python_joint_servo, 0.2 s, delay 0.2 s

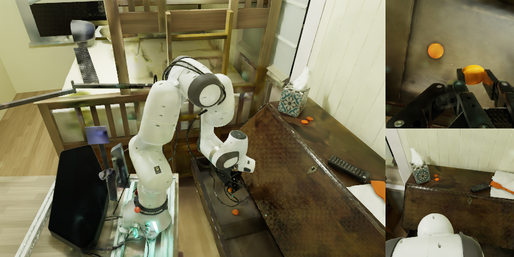R joints 23 16 1 -156 -6 174 6, 350 171 17, 1 1 -100, -44 90 1, 30. Camera 129 -658 1015, 3 80 -60, 100 -4 0
arm.servo_j([0.410, 0.272, 0.010, -2.727, -0.108, 3.044, 0.098])
arm.gripper.move(0.030)

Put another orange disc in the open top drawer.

arm.servo_j([0.469, 0.524, -0.053, -2.650, -0.120, 3.255, 0.117])
arm.gripper.move(0.000)
